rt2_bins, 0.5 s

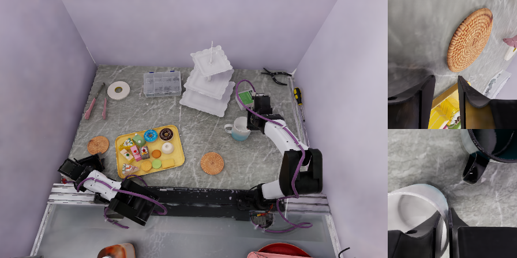R 339 -274 76, 57 0 -82, 1 -100 1, 9. L 163 419 28, 63 32 -71, 64 31 70, 30. Camera -161 -13 972, 46 1 -89, 4 -100 1

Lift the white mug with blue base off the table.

0 128 129 129 129 128 128 255 128 128 128 128 128 128 169
